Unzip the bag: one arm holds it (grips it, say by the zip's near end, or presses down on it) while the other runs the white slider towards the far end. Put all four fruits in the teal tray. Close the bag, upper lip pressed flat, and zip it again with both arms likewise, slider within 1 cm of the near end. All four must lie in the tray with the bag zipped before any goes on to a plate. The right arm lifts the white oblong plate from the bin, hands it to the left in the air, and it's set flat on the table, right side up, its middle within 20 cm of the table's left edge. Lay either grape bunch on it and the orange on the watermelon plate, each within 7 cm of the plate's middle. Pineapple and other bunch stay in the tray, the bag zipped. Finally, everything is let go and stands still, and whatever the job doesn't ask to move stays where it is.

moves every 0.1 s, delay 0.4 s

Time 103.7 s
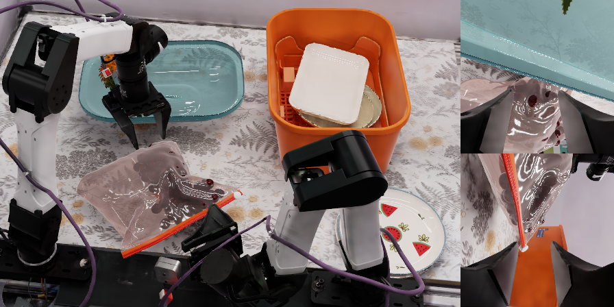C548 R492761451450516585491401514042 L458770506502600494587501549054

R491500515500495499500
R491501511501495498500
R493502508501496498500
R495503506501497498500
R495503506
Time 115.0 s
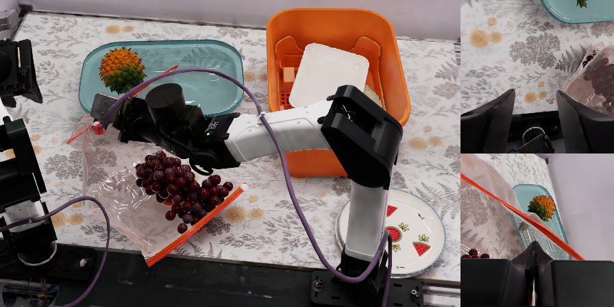C548 R453726489429524566534430562000 L407728497528576558596474488049

R494484502498497505500 L521479544529523495500
R495481504500498505500 L523479545529522495494
R495480505501498505500 L526480545529523494500
R496481506501499505500 L526481543527522494494
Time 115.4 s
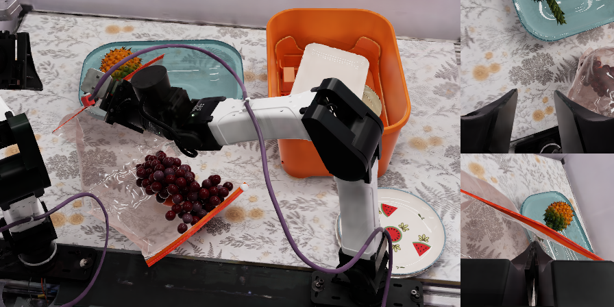C548 R447729492427529562539443572000 L409722506543560568590477463042

R498487505501499503500 L523482538524520495500
R500494502 L521484531521518495500
R500497500 L518487520516514496500
L517490515513512495500
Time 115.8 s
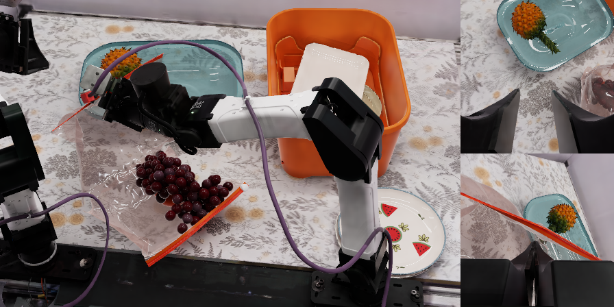C548 R446725493425527561539444573000 L412718517555544571583484446036

L517493512510511495500
L517495511509511495500
L516498510507510495500
L516499508507510496500
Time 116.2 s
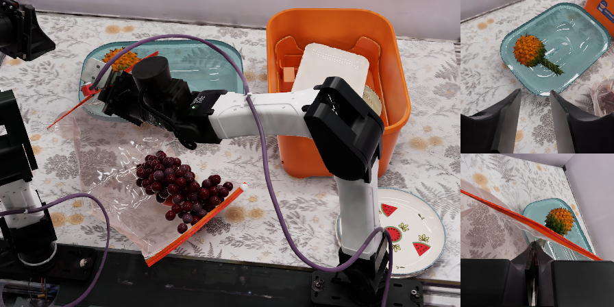C548 R446724493425526560539445573000 L415714525563531571576494435034

L515498507506509496500
L515498507506509496500
L514500506505509496500
L513502503503508496500
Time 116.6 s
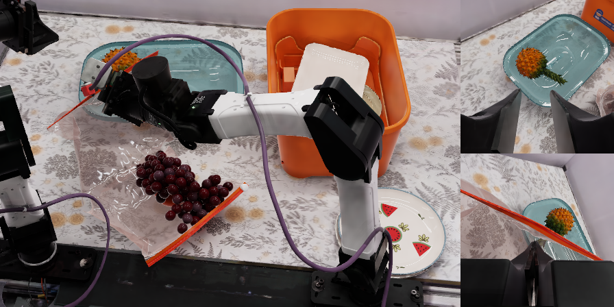C548 R446724493425526560539445573000 L416712529566526570573497432034

L513503500502507496500
L512504498501506497500
L512505497500506497500
L512504497500506497500
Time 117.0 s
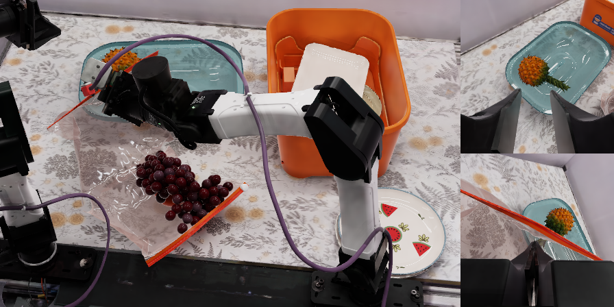C548 R446724493425526560539445573000 L417711531569522569571501429034

L512505496500505497500
L510504497499505497500
L506503498499503498500
L502499499
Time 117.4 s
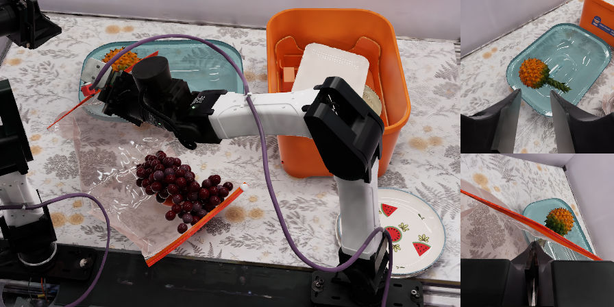C548 R446724493425526560539445573000 L418711532570521568570501428034

hold
hold
hold
hold
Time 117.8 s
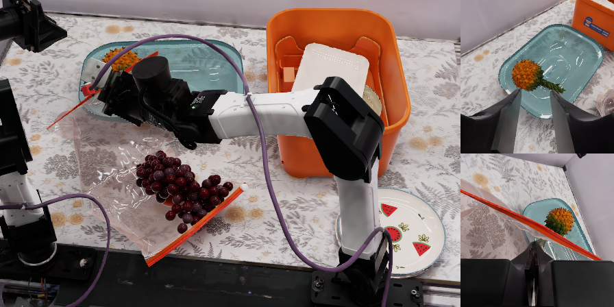C548 R446724493425526560539445573000 L420712531573520565567499425034

R511501489496497497500
R522502479492494494500
R523504479491494493500
R530517478488492490516
R534535481485491486516
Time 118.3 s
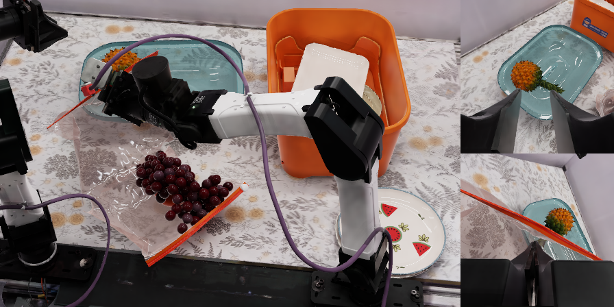C548 R447723493424526560539445574000 L420712531573520565566498425034

R534550484483491484514
R538553482482491483519
R538550480482490484518
R541549477482489484513
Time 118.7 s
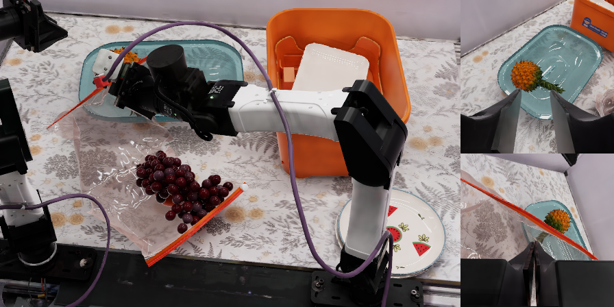C548 R453717488421529554533447578015 L420712531573520565566498425034

R543548477482489485518
R544548476482488484517
R543549475482488484513
R544549475482487484519
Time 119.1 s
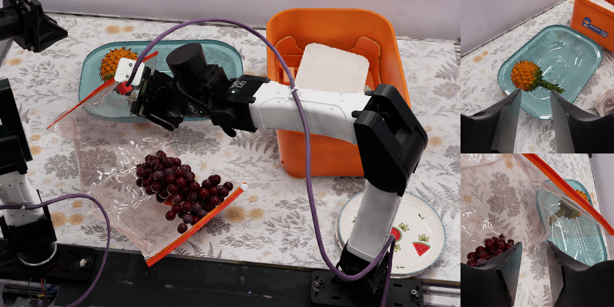C548 R464725484422545543522454586033 L420712531573520565566498425034

R544549473482487484518
R543547473482487485513
R533540476485489487500
R528537477485490489518
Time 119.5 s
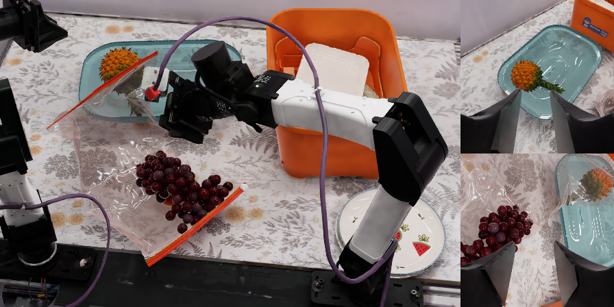C548 R478733480424558530509464593060 L420712531573520565566498425034

R525535478486491490518
R525533479487492490513
R524531480488493491500
R520527481488494492500
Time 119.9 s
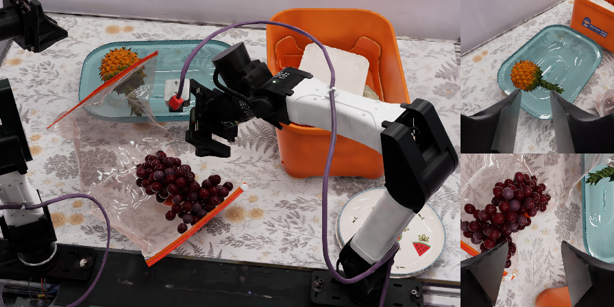C548 R486738477427566520500471596071 L421712531574520565566498425034

R518526482489495493500
R517525483489495493500
R516525484489496493500
R516524484489496494500
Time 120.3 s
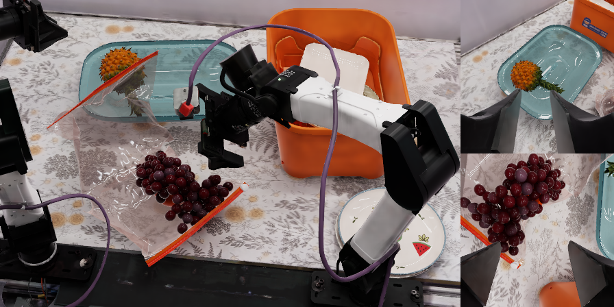C548 R491742475430570513493476597084 L421712531573520565566498425034

R515523484490496494500
R513522485490497495500
R510520486491497495500
R508519487491498496500
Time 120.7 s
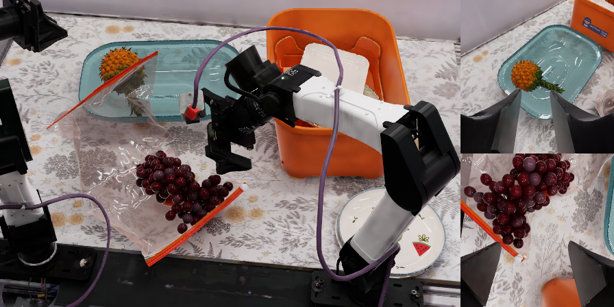C548 R494744474432572509491479597084 L420712531573520565567498425034

R507518487492498496500
R507518488492498496500
R507518488492499496500
R507516489492499496500
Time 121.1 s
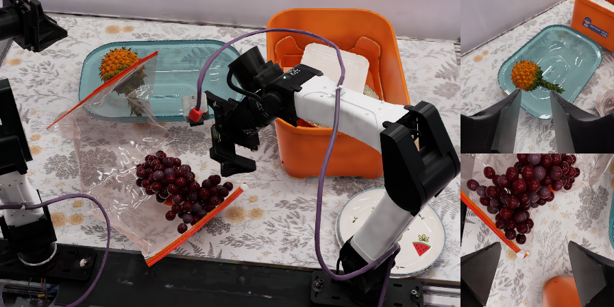C548 R495745473433573507489480597084 L420712531573520565567498426034

R504512493494499497500
R502508496496500498500
R500505499
R500502500
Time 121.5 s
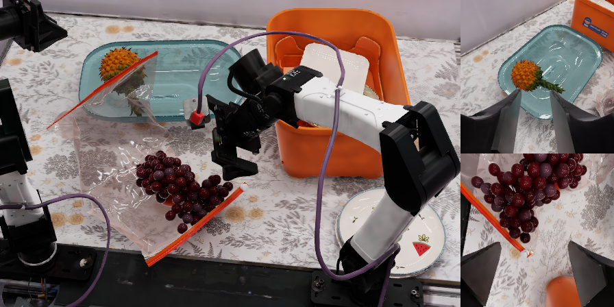C548 R497747471434575504487484598084 L420712531573520565567498426034

hold
hold
hold
R495507498500500492500
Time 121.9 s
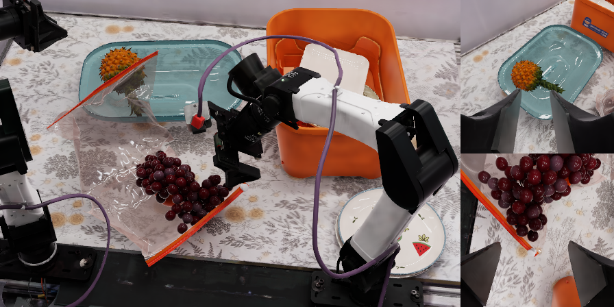C548 R497749470435576501487488598084 L420712531573520565567498426034

R492513496500500484500
R490519496500500479500
R488517499503501478500
R493514504505503485500
R497513507506504491500
R498510508506504496500
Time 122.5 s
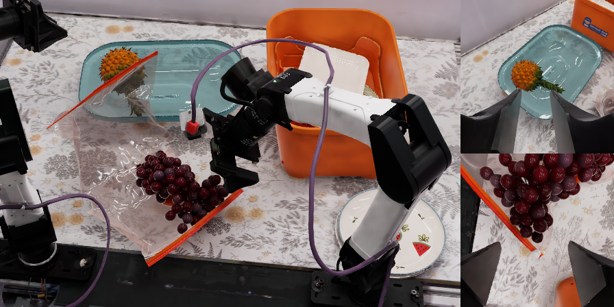C548 R495755468444583496483494598084 L420712531573520565567498426034

R498505508506503499500
R497508506505502499500
R496509505504501499500
R495510505504501499500
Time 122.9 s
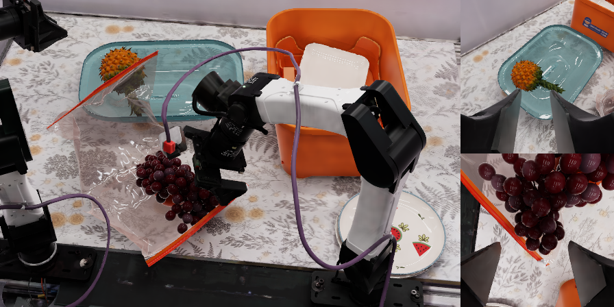C548 R494760467455589496483495598084 L420712531573520565567498426034

R495510504504501500500
R495509504504501500500
R495509504504501500500
R494506505505501500500
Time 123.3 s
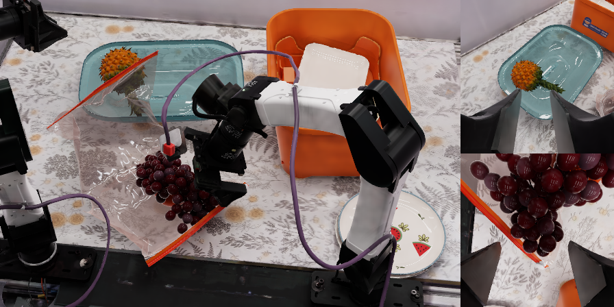C548 R494763468455589497483495598084 L420712531573520565567498426034

R495504504504501500500
R495501504504501500500
R496500504504501500460
R496500504504501500460
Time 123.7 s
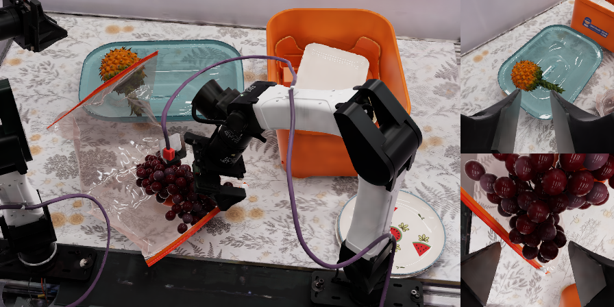C548 R494766468455589497484495599084 L420712531573520565567498426034

R497500504504501500460
R497500503504500499460
R498500503503500500460
R498499503502500500460
